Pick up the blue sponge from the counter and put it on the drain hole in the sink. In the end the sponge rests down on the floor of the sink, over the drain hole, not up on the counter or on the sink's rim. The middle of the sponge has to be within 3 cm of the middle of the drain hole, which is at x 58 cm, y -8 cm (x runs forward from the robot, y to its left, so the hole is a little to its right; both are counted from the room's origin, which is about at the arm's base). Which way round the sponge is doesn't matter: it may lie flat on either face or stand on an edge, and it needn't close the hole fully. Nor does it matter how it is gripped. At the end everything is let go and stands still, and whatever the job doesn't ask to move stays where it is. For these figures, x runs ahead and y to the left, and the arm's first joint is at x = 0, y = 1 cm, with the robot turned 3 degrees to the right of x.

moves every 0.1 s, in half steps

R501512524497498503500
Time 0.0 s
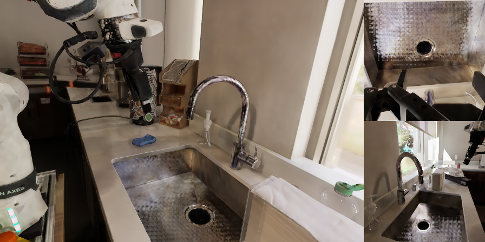C519 R477545386520596520456490589088e346476349

R500524547493498504500
R497544593490496507500
R495558633486494508500
R491572664486494508500
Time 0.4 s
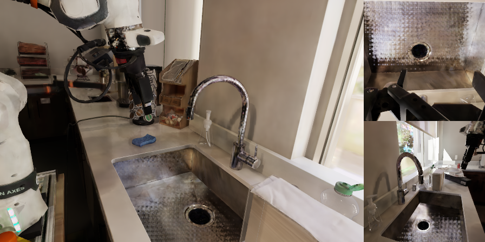C519 R476550398517597516453494588088e351472350

R490578677486494508500
R485582681488494508500
R481582682490494507500
R478578682493494504500
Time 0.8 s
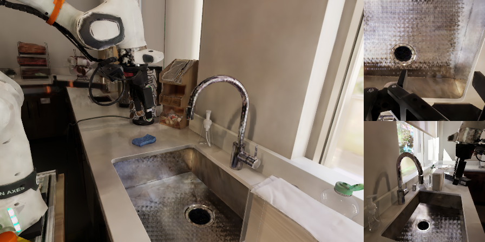C519 R472563424515598510449499586088e365464356

R478576685494494503500
R474576686497492503500
R472578687499494501500
R471580689501494501500
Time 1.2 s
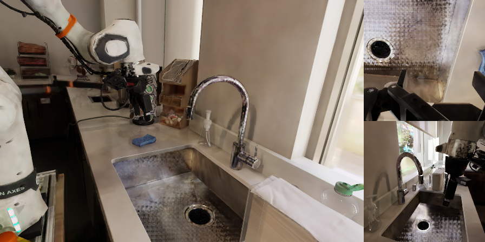C519 R466574449515598509445501583088e380459368

R469584690503494500500
R471588686501494499500
R469594684503494497500
R473598673504494499500
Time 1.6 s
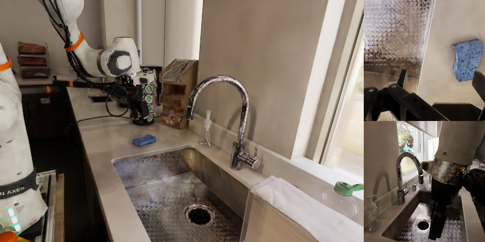C519 R460586474517598510441502581088e396459383

R476600662506494500500
R485596634506496500500
R493590610
R504574578
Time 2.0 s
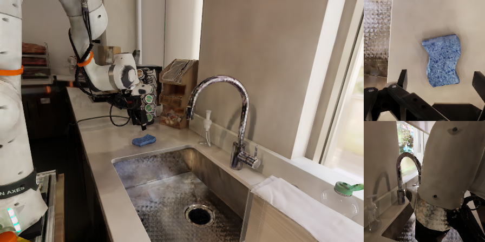C519 R456598490517598513438501579088e411464396

R511556553
R514532533
R515512522
R512500516
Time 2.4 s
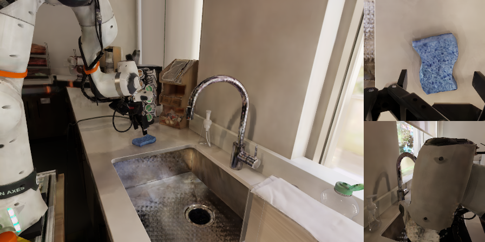C519 R457606495516598513438500579088e418469402

R509494513
R507494510
R505496509
R505496506
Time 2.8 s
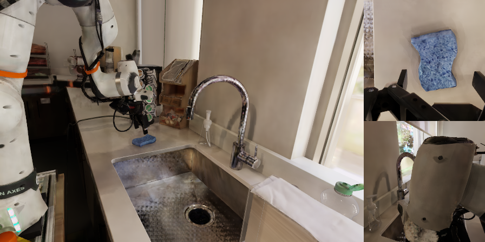C519 R457605496517598513439500579088e418469402

R504498504
hold
hold
hold
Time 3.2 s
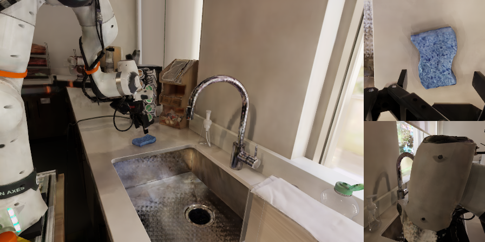C519 R458605497518598514439500579088e419469403

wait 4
R503518503
R507538507500498500500
R508556512
R509568516
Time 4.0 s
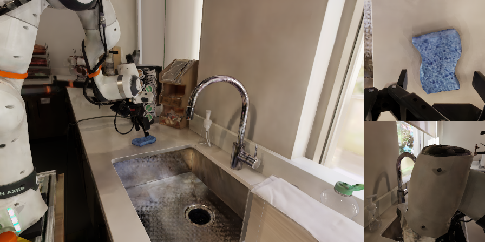C519 R459608497518598513439501579088e420471404

R509564516
R508556517
R507540516
R505526514
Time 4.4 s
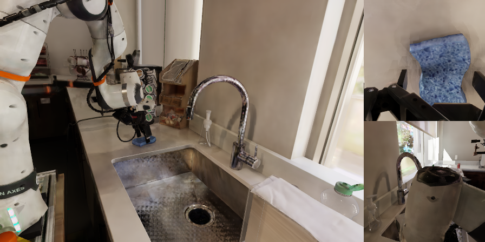C519 R460617498517598512438501579088e425475410

R502512511
R503504509
R500500506
R500498506
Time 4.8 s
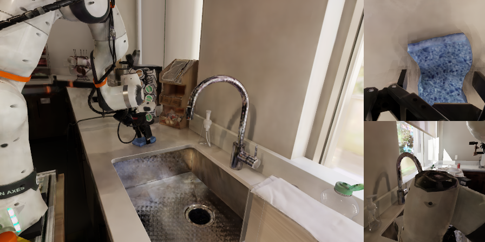C519 R460619499517598513438501579088e425477411

R498498504
R498498504
hold
hold
hold
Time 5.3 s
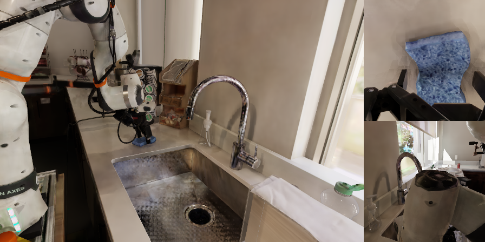C519 R460619499517598514438500579088e425477411

hold
hold
R499502499500498500460
R499502499500498500460
